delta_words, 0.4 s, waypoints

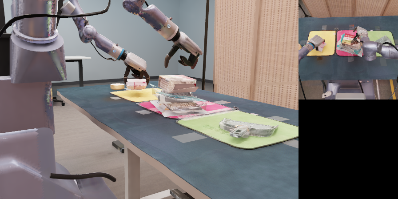R 116 84 1019, -30 58 76, 95 7 32, 97, tips -44 66 134, -52 153 134, -60 80 103, -62 71 73, -74 69 56. L -61 188 1260, 0 100 -4, 99 1 10, 78, tips 3 71 138, 16 138 151, 30 78 108, 41 74 87, 54 72 71. Camera 246, 0 20 98, 100 0 0

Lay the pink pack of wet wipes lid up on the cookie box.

R left 13 up 29 near 18 tipaway 19 ccw 3 tipleft 7 open 6t500500500m500500500 L right 29 up 68 near 61 tipnear 22 ccw 5 tipright 7 close 46t500500500i500501500
